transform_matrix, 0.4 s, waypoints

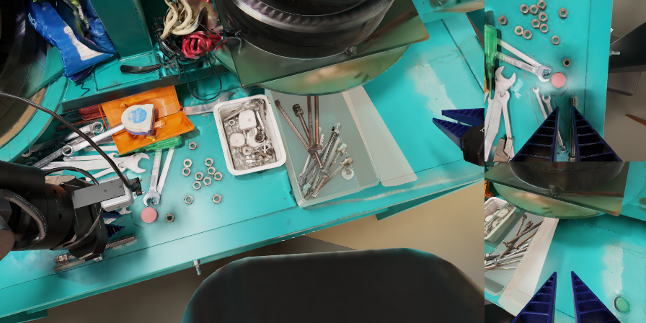R 371 -340 163, 63 44 -64, 57 -82 0, 21. L 246 223 93, 7 -36 -93, -96 -27 3, 19. Camera 143 15 752, 28 -2 -96, -8 -100 0
right matrix: 0.527 0.574 0.627 0.371 0.368 -0.819 0.441 -0.340 0.766 -0.002 -0.642 0.163; gripper: 0.021
left matrix: 0.259 -0.963 0.072 0.246 -0.893 -0.267 -0.363 0.223 0.369 0.030 -0.929 0.093; gripper: 0.019

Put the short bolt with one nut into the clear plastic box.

right matrix: 0.526 0.575 0.627 0.371 0.368 -0.818 0.441 -0.340 0.767 -0.002 -0.642 0.163
left matrix: 0.095 -0.995 0.027 0.193 -0.937 -0.099 -0.335 0.310 0.336 0.007 -0.942 0.059; gripper: 0.020
